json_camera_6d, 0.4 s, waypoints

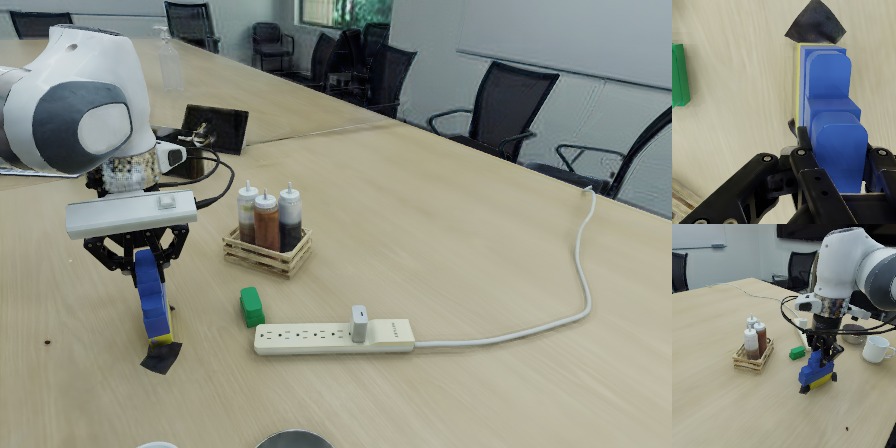R -293 82 579, -9 84 53, -90 15 -40, 31. Camera 502, 6 -85 -53
{"arm": {"position": [-0.293, 0.082, 0.579], "rotation": [0.416, 0.514, -0.750, -0.905, 0.152, -0.397], "gripper": 0.031}}

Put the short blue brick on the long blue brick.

{"arm": {"position": [-0.294, 0.093, 0.586], "rotation": [0.416, 0.501, -0.759, -0.907, 0.166, -0.388], "gripper": 0.000}}
